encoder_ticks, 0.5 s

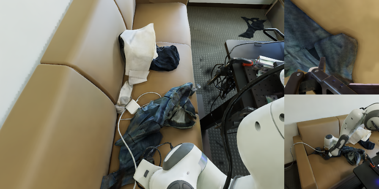R joints 38 73 -3 -87 -12 165 29, 533 370 108, 14 -1 -99, -31 95 -5, 89. Camera 568 312 789, 5 -44 -89, -100 -9 -1
2481,2877,2012,1063,1914,3931,2377,89

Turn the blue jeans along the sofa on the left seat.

2465,2914,2015,1104,1909,3931,2336,89
